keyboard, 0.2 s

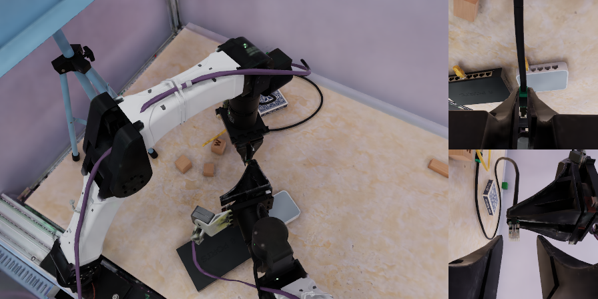R 56 630 289, -31 14 94, -5 -99 13, 39. L 46 637 336, -1 100 -1, 95 2 33, 8. Camera 762, 0 88 48, 100 0 0

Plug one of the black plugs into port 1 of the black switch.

R> a1 f1 w5 L> x8
